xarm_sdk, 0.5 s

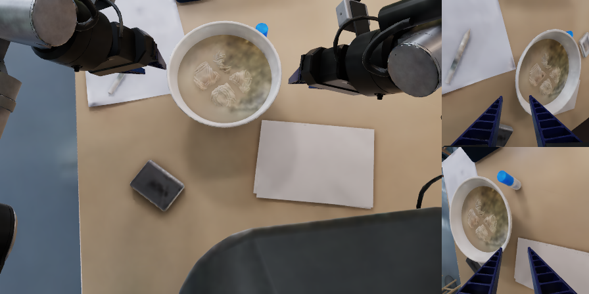R 432 -149 143, 34 39 -85, -11 -89 -45, 41. L 491 103 142, 15 -46 -88, -11 -89 44, 42. Camera 135 28 885, 26 -3 -96, -12 -99 0
right.set_servo_cartesian([432.4, -148.8, 142.6, -152.4, -15.2, -14.8])
right.set_gripper_position(333)
left.set_servo_cartesian([490.7, 102.9, 142.4, 153.2, -10.5, -1.8])
left.set_gripper_position(347)

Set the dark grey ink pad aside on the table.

right.set_servo_cartesian([402.7, -190.8, 133.7, -157.8, -20.0, 6.6])
right.set_gripper_position(474)
left.set_servo_cartesian([434.3, 113.4, 134.4, 161.7, -5.8, 13.7])
left.set_gripper_position(529)
